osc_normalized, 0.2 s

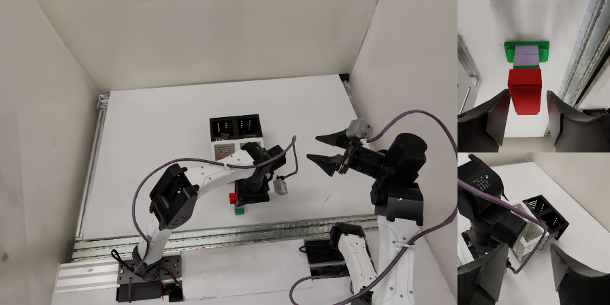R 183 -197 364, 61 79 -7, 78 -58 22, 51. L 185 -6 85, -2 3 -100, -100 -2 2, 47. Camera -184 49 966, 53 -3 -85, -10 -100 -2

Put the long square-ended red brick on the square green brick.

[0.000, 0.000, 0.000, 0.000, 0.000, 0.000, -0.21, 0.001, -0.008, 0.104, 0.000, 0.000, 0.000, -0.10]
